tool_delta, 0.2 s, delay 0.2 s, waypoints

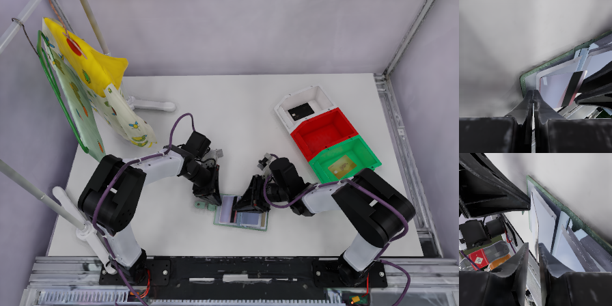R -2 937 323, -85 51 13, 51 86 -7, 12. L -64 957 350, 54 84 -10, 83 -54 -13, 0. Camera 972, -3 88 48, 100 3 0

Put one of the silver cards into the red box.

R499502500500499499488 L500497505501500501500
